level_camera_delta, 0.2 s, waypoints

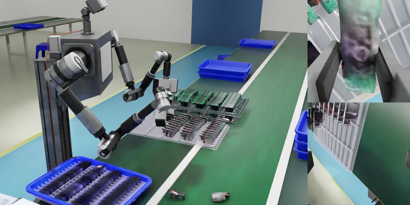R 45 656 1583, 8 69 72, -7 72 -69, 69. L 59 735 1954, -8 98 -17, -79 -17 -59, 23. Camera 873, 0 34 94, 100 0 0

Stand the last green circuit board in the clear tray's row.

R500500500500500500501 L497506533511466507488
